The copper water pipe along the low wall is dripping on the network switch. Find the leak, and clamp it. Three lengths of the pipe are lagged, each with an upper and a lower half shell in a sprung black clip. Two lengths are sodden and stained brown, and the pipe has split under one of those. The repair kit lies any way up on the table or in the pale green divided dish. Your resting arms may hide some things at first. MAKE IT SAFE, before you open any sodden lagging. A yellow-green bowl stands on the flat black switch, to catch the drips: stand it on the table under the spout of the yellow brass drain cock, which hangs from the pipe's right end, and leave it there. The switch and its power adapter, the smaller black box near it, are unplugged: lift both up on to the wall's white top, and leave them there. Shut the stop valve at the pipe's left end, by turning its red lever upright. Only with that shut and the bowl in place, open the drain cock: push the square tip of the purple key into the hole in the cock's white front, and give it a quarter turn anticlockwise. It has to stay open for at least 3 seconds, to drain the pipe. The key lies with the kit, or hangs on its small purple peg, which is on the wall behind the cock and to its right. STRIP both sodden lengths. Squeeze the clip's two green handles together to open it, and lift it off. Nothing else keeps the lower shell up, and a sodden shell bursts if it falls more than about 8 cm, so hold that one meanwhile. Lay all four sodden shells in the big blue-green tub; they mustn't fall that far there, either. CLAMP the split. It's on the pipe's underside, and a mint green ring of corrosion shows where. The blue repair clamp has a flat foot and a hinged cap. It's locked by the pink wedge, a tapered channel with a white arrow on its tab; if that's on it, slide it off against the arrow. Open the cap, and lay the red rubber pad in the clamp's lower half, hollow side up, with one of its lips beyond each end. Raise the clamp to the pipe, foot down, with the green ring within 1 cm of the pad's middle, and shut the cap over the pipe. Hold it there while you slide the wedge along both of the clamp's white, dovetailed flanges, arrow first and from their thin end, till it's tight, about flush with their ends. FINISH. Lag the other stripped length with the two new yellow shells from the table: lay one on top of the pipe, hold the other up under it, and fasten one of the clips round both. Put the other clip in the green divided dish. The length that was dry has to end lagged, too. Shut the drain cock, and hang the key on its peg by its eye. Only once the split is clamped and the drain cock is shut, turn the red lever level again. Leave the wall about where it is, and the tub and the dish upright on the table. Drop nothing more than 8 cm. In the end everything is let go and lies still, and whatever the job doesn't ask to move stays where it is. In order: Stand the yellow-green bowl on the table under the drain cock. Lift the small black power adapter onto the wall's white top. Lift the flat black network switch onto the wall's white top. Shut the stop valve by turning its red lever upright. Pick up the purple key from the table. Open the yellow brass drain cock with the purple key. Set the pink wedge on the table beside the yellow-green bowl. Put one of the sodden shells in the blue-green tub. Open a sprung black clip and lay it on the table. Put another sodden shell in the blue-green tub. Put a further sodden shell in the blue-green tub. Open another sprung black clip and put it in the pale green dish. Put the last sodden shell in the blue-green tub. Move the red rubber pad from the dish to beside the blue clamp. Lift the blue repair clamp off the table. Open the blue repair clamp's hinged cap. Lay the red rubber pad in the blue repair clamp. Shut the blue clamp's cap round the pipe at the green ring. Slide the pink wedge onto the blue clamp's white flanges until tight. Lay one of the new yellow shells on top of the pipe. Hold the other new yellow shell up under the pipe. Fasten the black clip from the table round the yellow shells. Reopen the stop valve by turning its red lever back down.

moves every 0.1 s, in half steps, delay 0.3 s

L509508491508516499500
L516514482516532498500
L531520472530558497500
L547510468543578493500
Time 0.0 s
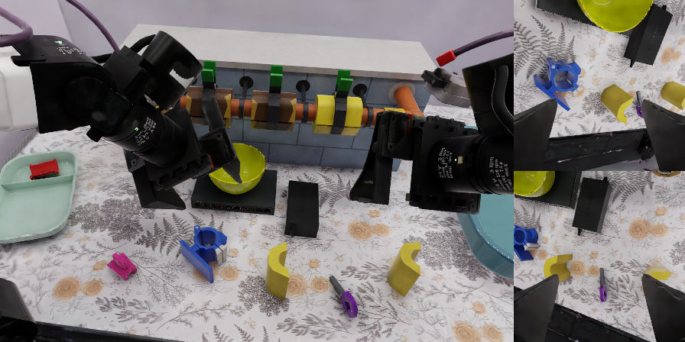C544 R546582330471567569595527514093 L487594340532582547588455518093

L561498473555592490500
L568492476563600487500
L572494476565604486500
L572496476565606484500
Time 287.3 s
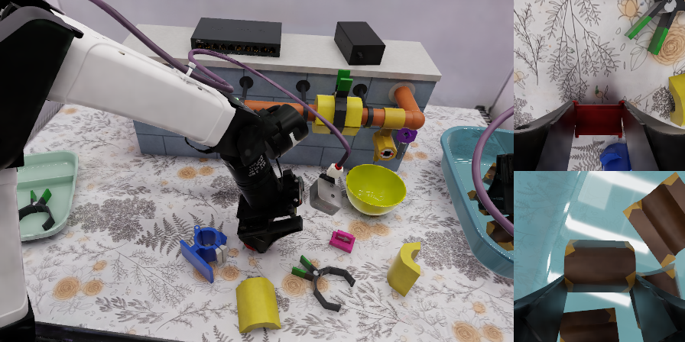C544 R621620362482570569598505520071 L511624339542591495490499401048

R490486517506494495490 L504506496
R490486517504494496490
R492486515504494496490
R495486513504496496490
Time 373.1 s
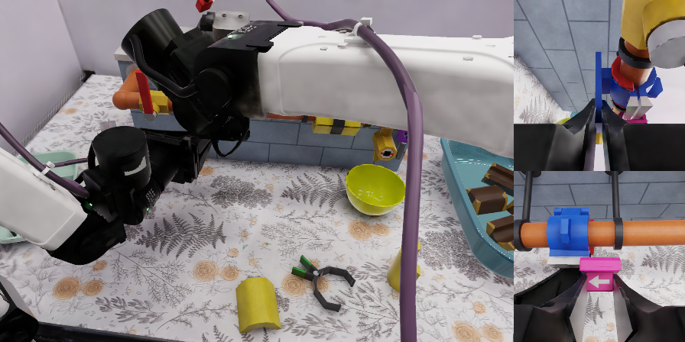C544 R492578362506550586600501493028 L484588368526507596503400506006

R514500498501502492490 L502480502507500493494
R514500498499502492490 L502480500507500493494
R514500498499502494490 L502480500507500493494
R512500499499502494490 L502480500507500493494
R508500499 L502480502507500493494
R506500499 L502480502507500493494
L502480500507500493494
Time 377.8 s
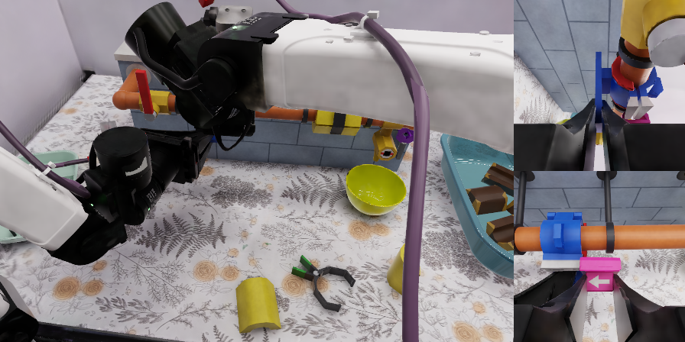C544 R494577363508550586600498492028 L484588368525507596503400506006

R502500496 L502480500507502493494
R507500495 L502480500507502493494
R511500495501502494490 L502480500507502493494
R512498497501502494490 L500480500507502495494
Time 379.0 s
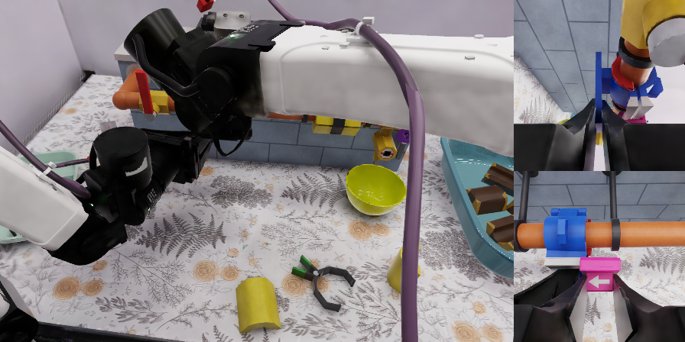C544 R493578362507550587600499492028 L484588368525507597503400506006

R508492499 L502480500507502495494
R506492499 L502480500507502493494
R504490502 L502480500507502493494
R504490502 L500480500507502493494
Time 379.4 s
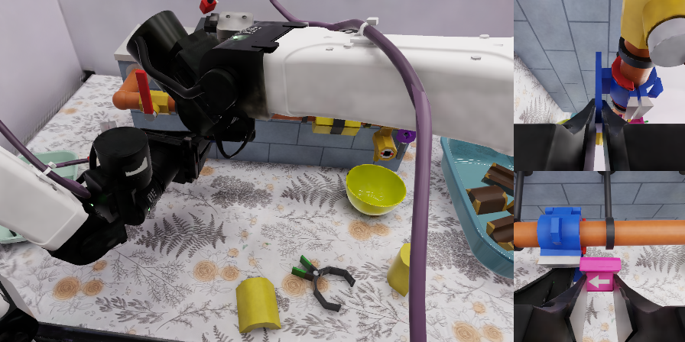C544 R494579362508550586600498492028 L484588368525507597503400506006

R504490502 L500480500507502493494
R502490502 L502480500507502493494
R502496502 L502480500507502495494
L502480500507502495494
L502480500507502493494
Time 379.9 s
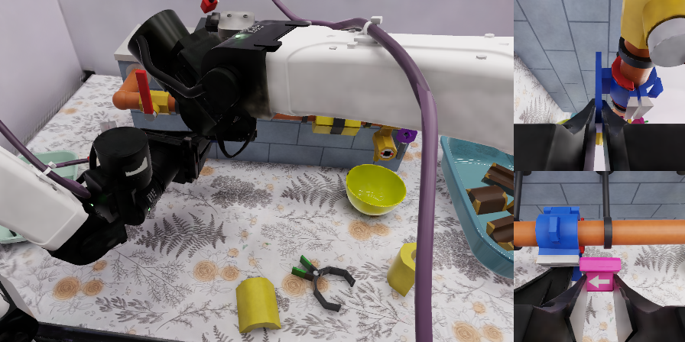C544 R495578361508550586600498492028 L484588368525507597503400506006

L500480500507502493494
L500480500507502493494
L502480500507502493494
R496504502 L502480500507502493494
R496504502 L500480500507502493494
R496504502 L500480500507502495494
R496504502 L500480500507502495494
R496504502 L502480500507502493494
R496504502 L502480500507502493494
R496504502 L500480500507502493494
R496504502 L502480500507502493494
R496504502 L502480500507502493494
R496504502 L502480500507502495494
R496504502 L500480500507502495494
R496504502 L500480500507502493494
R496504502 L502480500507502493494
R496504502 L502480500507502493494
R496504502 L500480500507502493494
R496504500 L502480500507502493494
R498504500 L502480500507502495494
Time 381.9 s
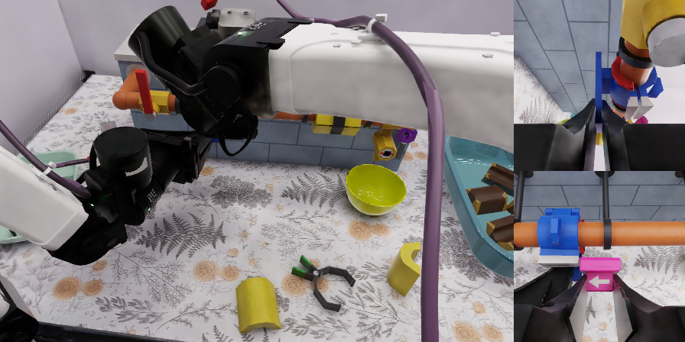C544 R495577361507549587600498493028 L484588368525507597503400506006

L500480500507502495494
L500480500507502493494
L500480500507502493494
L502480500507502493494
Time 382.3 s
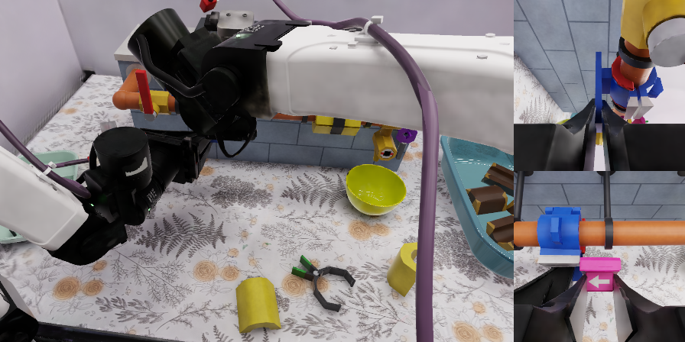C544 R494578362507550587600498493028 L484588368525507597503400506006

R496496500 L502480500507502493494
R494496501 L500480500507502493494
R490496501 L500480500507502493494
R488494501 L502480500507502495494
R488492499 L502480500507502495494
R486490500 L500480500507502493494
R488490501 L500480500507502493494
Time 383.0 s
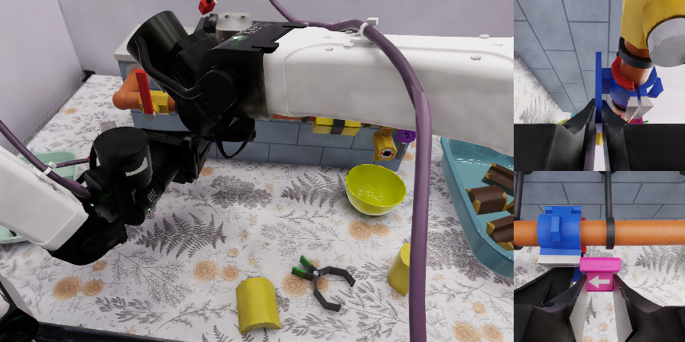C544 R494579362507550586600498493028 L484588368525507597503400506006

R490490501 L500480500507502493494
R488488501 L500480500507502493494
R488488499 L502480500507502493494
R488488499 L502480500507502493494
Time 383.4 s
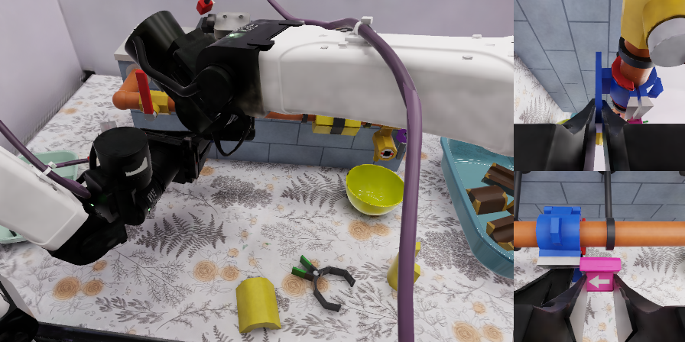C544 R494579362509550586600496492028 L484588368525507597503400506006

R488488499503500506490 L502480500507502495494
R490490499503500506490 L500480500507502495494
R490490501503500506490 L500480500507502493494
R490494499503500506490 L502480500507502493494
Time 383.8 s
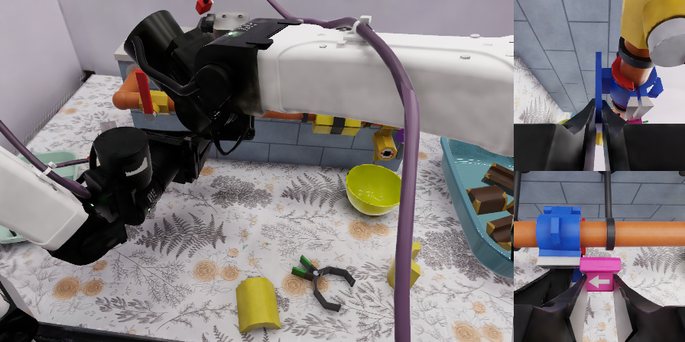C544 R494579362509551586600495492028 L484588368525507597503400506006

R490494499501500506490 L502480500507502493494
R490498499 L500480500507502493494
R490498499 L502480500507502493494
R490502497 L500480500507502495494
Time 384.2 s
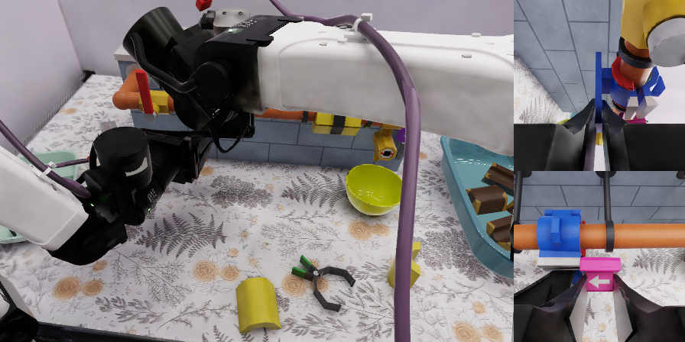C544 R494578362509550586600496492028 L484588368525507597503400506006

R492504497 L502480500507502495494
R492504497 L502480500507502493494
R492504497 L500480500507502493494
R492504497 L500480500507502493494
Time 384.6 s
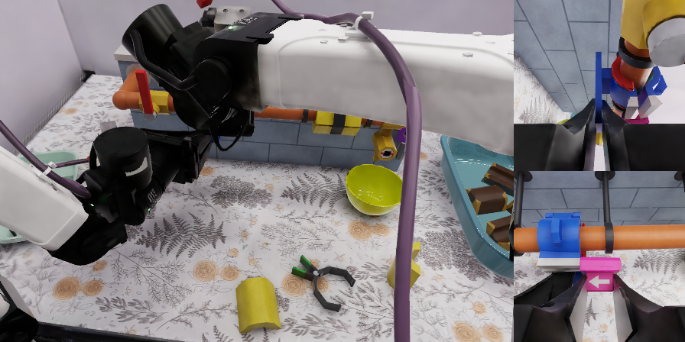C544 R494577363510549586600497491028 L484588368525507597503400506006

R492504497 L502480500507502493494
R494502499 L502480500507502493494
R494502499 L500480500507502495494
R494502499 L500480500507502495494
R494502499 L502480500507502493494
R494502499 L502480500507502493494
R494502499 L502480500507502493494
R494502499 L502480500507502493494
R494502499 L500480500507502493494
R494502499 L500480500507502493494
R494502499 L502480500507502495494
R496502498 L502480500507502495494
R496504496 L500480500507502493494
R498504496 L500480500507502493494
R498506496 L502480500507502493494
R499506494 L502480500507502493494
R501508494 L500480500507502495494
R501508494 L502480500507502495494
R501508494 L502480500507502493494
R499506494 L500480500507502493494
R499506494 L500480500507502493494
R499504494 L502480500507502493494
R500498496 L502480500507502493494
R502492498 L502480500507502493494
R502492498 L500480500507502495494
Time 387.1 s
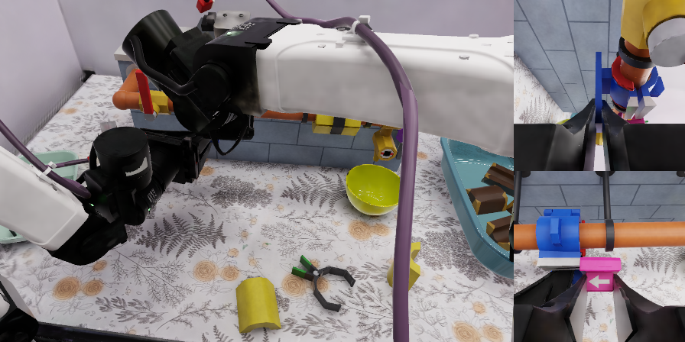C544 R494579362510550586600496491028 L484588368525507597503400506006

R502492498 L500480500507502495494
R502492498 L502480500507502493494
R502492498 L502480500507502493494
R502492498 L500480500507502493494
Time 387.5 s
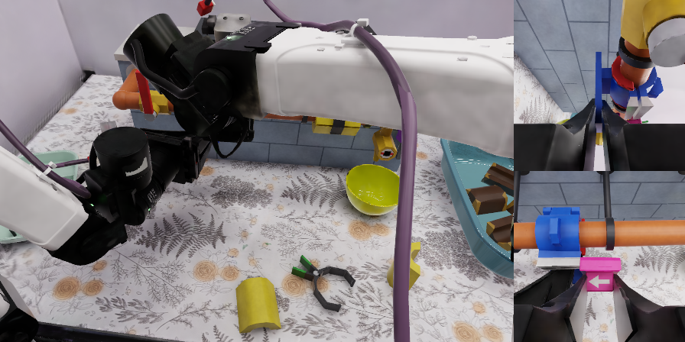C544 R494579362510550586600497491028 L484588368525507597503400506006

R502492498 L500480500507502493494
R504492496500498498490 L500480500507502493494
R506492495498496496490 L502480500507502495494
R507492495497494494490 L502480500507502495494
R511494495497492490490 L502480500507502493494
R511496495495492489490 L500480500507502493494
R512496497494494487490 L500480500507502493494
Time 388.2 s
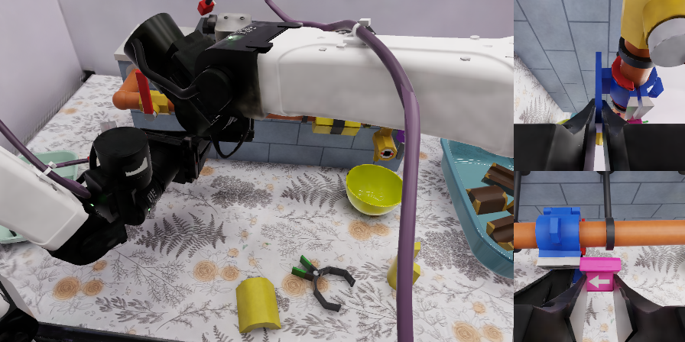C544 R494579362509550586600497491028 L484588368525507597503400506006

R510496499494496485490 L502480500507502493494
R510494499494498483490 L502480500507502493494
R510490501492498483490 L500480500507502495494
R508492503494500481490 L500480500507502495494
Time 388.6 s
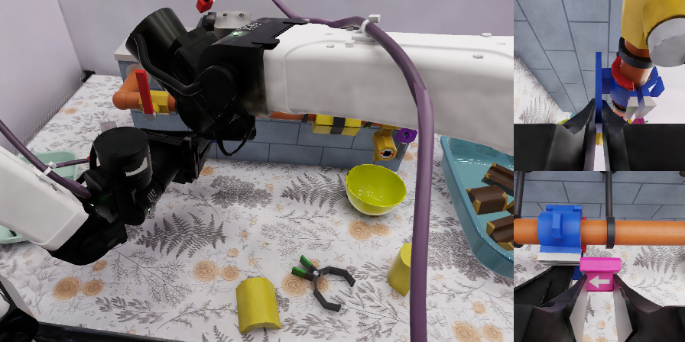C544 R494578361507551586600496494028 L484588368525507597503400506006

R508502503492500479490 L502480500507502493494
R519512506493504471490 L502480500507502493494
R544524513492510463490 L500480500507502493494
R562526517491514457490 L502480500507502493494
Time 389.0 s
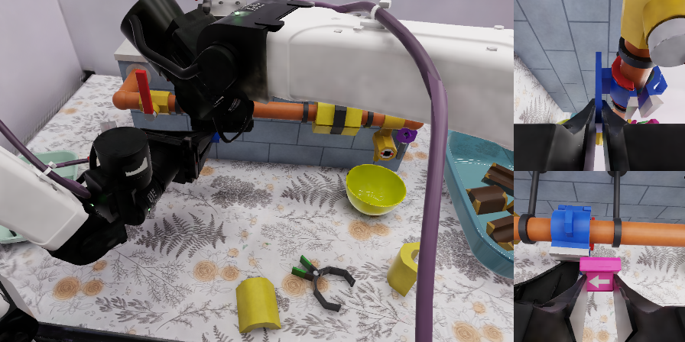C544 R490574360501553585600499499028 L484588368525507597503400506006

R568528514493516457490 L500480500507502493494
R570526514495516458490 L500480500507502495494
R570526514495516460490 L500480500507502495494
R568526516498516462490 L502480500507502493494
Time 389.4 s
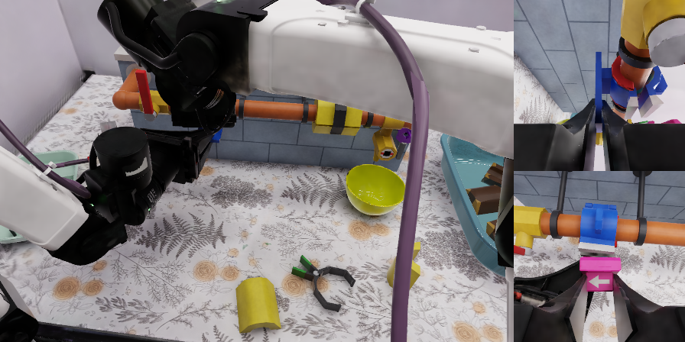C544 R485573359497554584600500503028 L484588368525507597503400506006

R566524517498516464490 L502480500507502493494
R564522515500514466490 L500480500507502493494
R560514511501514470490 L502480500507502495494
R553502510503512475490 L502480500507502493494
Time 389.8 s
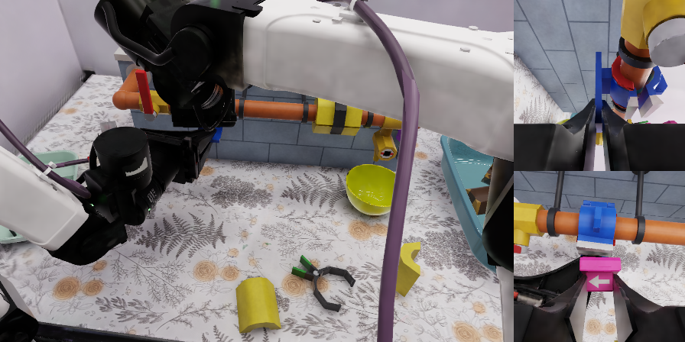C544 R486574359499556583600497503028 L484588368525507597503400506006

R543496507504508481490 L500480500507502493494
R528496501503504488490 L500480500507502493494
R514498498501502492490 L500480500507502493494
R510498497 L502480500507502495494
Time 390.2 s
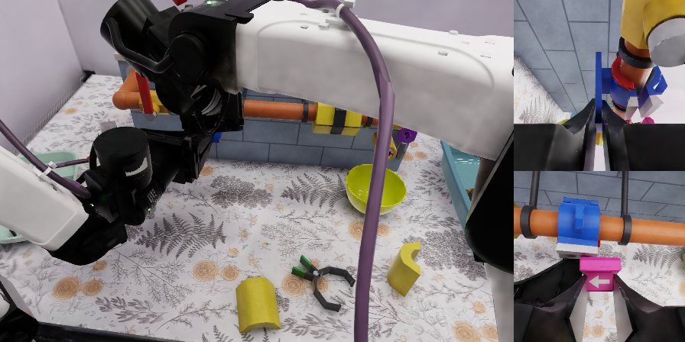C544 R491576360508556582599487499028 L484588368525507597503400506006

R506498497 L502480500507502495494
L500480500507502493494
R496500498 L500480500507502493494
R496500498 L502480500507502493494
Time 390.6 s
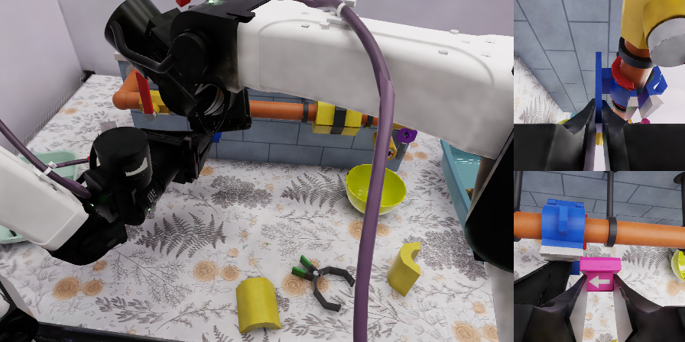C544 R494576361513555583598482497028 L484588368525507597503400506006

R496500498 L502480500507502493494
R496500498 L500480500507502495494
R496500498 L502480500507502495494
R496500498 L502480500507502493494
R496500498 L502480500507502493494
R496500498 L500480500507502493494
R496496498 L500480500507502493494
R496490500 L502480500507502495494
R498488502 L502480500507502495494
R496486504 L500480500507502493494
R497488506 L500480500507502493494
R497492508 L502480500507502493494
R499498508 L502480500507502493494
R499502506 L500480500507502493494
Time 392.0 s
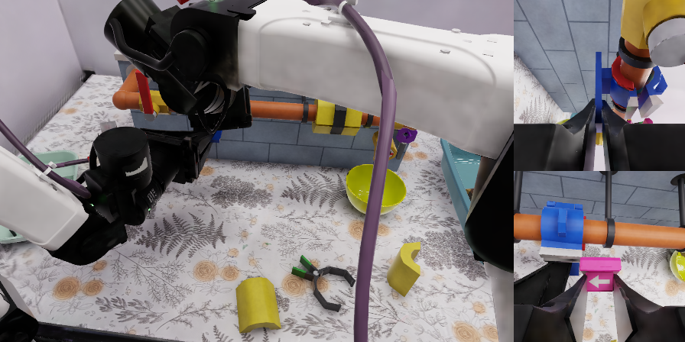C544 R494575361513554583598483496028 L484588368525507597503400506006

R499502506 L500480500507502495494
R498504504 L500480500507502495494
R498504504 L500480500507502495494
R498506504 L502480500507502493494
